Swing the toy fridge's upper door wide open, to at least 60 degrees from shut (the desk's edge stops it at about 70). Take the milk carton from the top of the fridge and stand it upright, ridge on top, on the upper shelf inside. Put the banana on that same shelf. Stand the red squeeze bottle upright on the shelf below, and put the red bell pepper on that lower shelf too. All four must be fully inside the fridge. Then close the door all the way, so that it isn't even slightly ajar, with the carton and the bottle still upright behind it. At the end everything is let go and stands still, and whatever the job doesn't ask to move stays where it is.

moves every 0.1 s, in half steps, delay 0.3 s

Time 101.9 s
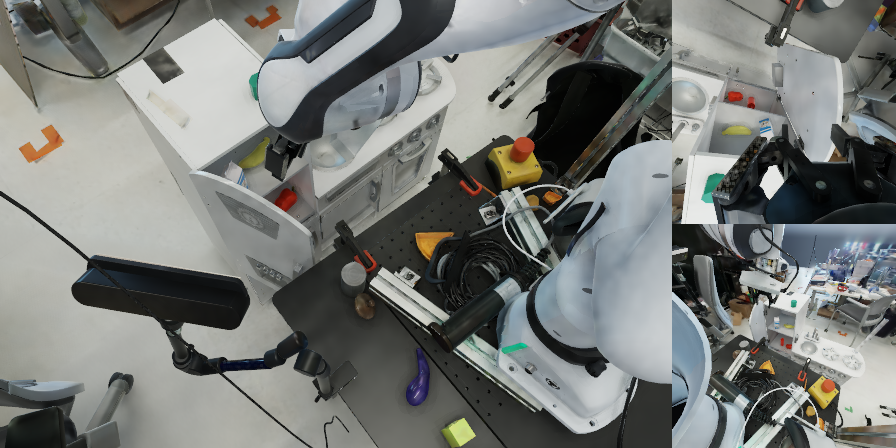C564 R476670358476597494455483412056e566536308

R451512456504494470500
R448520459502496473500
R457518477500500485500
R467512490501504491500
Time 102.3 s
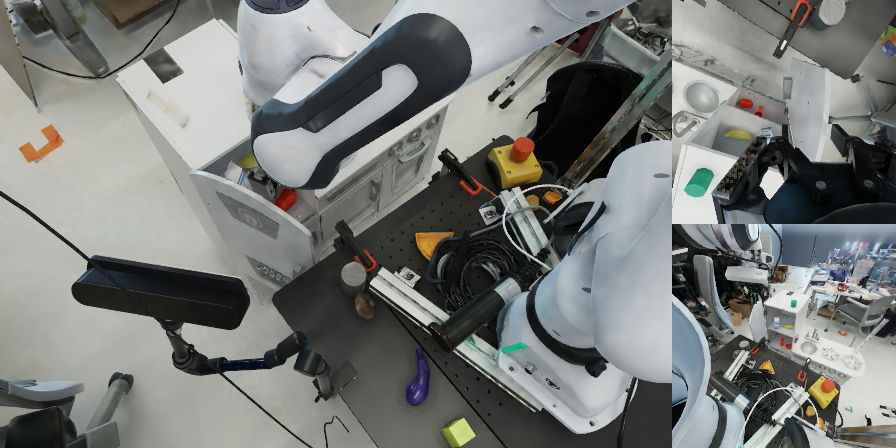C564 R473670350493600500461497408056e563536307

R480502500501506497500
R487494501500508500500
R489490500501508502500
R489488500501508502500
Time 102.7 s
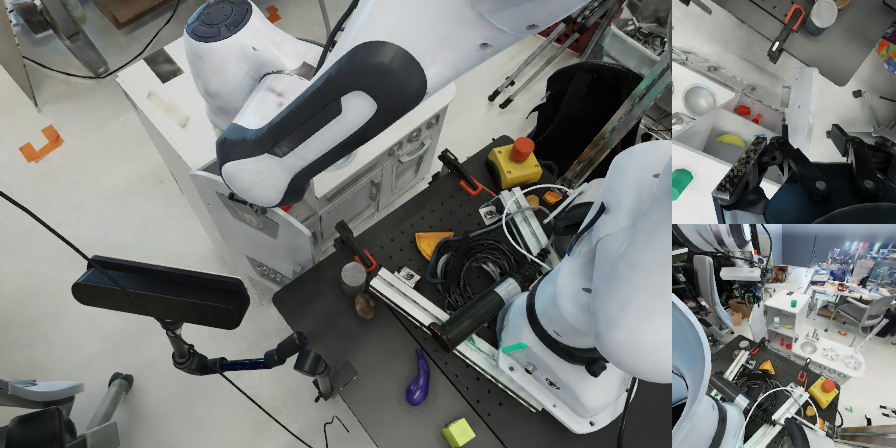C564 R469674347501600500464500407056e556538308

R490490498501506502500
R495492498
R498496496
hold
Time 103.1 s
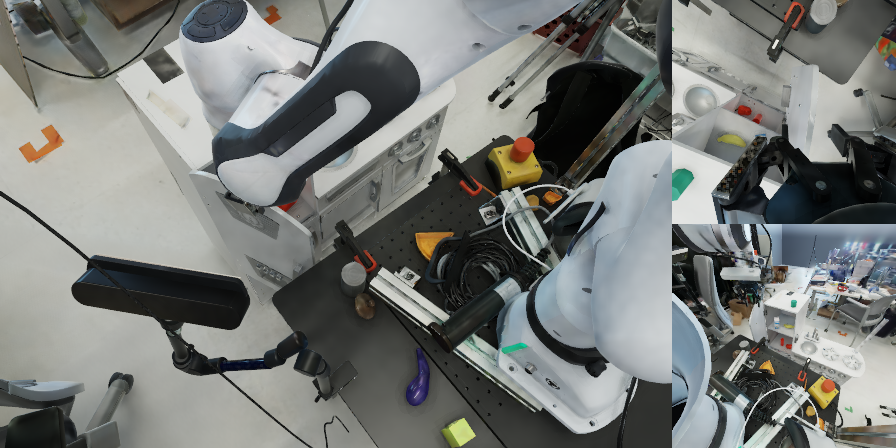C564 R468673347500600500462500407056e556538308

hold
hold
hold
hold
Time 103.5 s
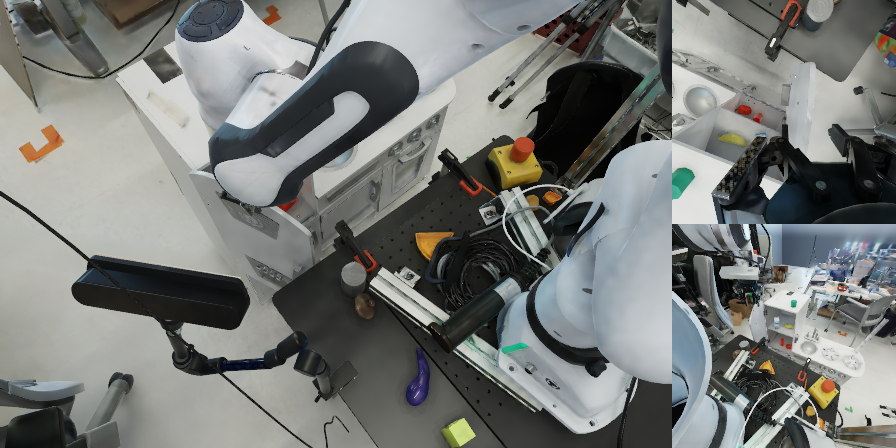C564 R468673347500600500461500408056e555538308

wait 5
R504526498
R504556498
R500578500
R494596502
R499580524501488502470
